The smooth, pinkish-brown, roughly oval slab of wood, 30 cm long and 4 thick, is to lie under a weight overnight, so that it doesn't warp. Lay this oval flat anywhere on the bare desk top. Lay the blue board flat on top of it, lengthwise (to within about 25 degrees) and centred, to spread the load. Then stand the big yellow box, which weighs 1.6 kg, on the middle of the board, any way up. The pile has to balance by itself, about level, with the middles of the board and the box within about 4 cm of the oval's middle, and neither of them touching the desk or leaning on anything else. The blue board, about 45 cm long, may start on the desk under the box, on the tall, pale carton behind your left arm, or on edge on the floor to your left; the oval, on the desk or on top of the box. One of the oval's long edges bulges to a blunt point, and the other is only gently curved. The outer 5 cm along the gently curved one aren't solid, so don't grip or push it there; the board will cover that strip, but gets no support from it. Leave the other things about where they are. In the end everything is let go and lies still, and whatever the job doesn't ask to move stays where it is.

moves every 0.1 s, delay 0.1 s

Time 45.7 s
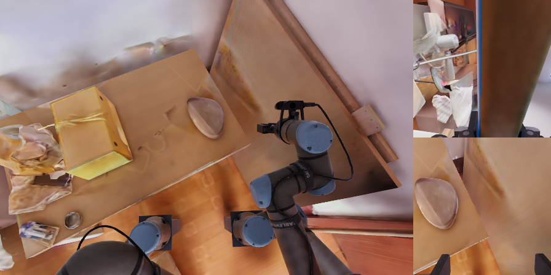C571 R568702330499589546600499503088 L421749139404519481482402495036

L432490543503515506490
L436491548503516505490
L438491551503517505490
L442490556503518504490
L445490559503519504490
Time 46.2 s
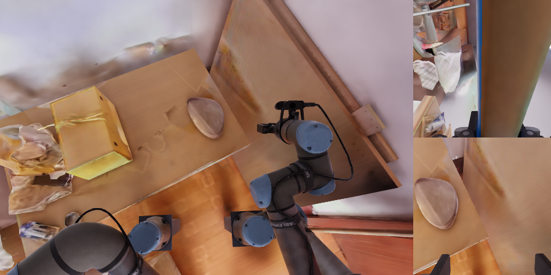C571 R568702330499589546600499503088 L392744159401511506488401494036

L450489563503520503490
L453489566502521503490
L458487569501522502490
L462487571501523502490
L469487574500523500490
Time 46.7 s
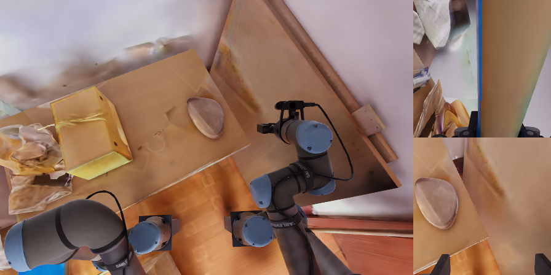C571 R568702330499589546600499503088 L370739188407507537490401494036

L473488576500524500490
L480487578498525499490
L484487579498526499490
L492487579497526498490
L497487580497527498490
